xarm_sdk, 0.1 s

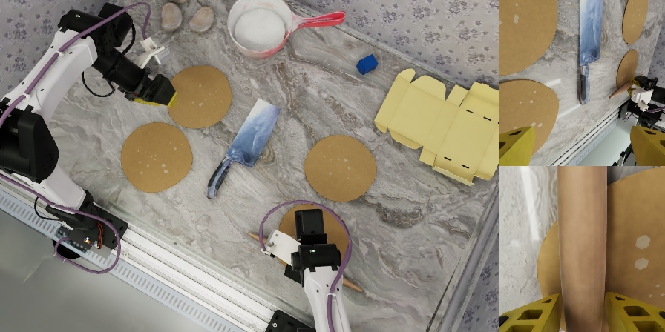R 160 -207 26, -1 -1 -100, 100 4 -1, 31. L 311 237 162, 2 -72 -70, 3 -70 72, 70. Camera 104 -94 1062, 18 10 -98, 48 -88 0
right.set_servo_cartesian([159.9, -206.8, 25.5, -179.6, 0.5, 92.1])
right.set_gripper_position(281)
left.set_servo_cartesian([310.8, 237.4, 161.8, 134.2, 0.6, 1.9])
left.set_gripper_position(641)

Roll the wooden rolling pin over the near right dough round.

right.set_servo_cartesian([182.6, -211.3, 27.4, -180.4, 0.2, 91.5])
right.set_gripper_position(345)
left.set_servo_cartesian([310.5, 237.3, 161.8, 134.2, 0.6, 1.9])
left.set_gripper_position(643)
